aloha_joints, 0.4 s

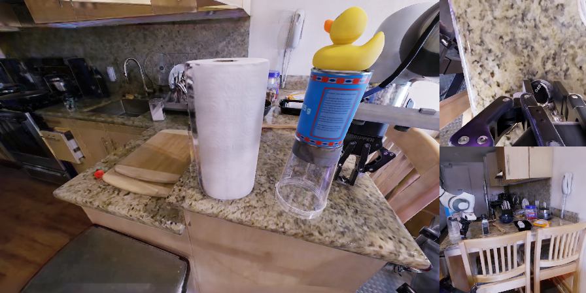R joints 1 -12 8 -147 23 129 55, 398 119 16, -12 27 -96, 89 45 1, 29. Camera 328 543 303, 70 -49 -53, -58 -81 -2
[0.017, -0.202, 0.139, -2.560, 0.406, 2.251, 0.965, 0.33]

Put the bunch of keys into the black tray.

[0.016, -0.227, 0.131, -2.555, 0.396, 2.217, 0.972, 0.20]
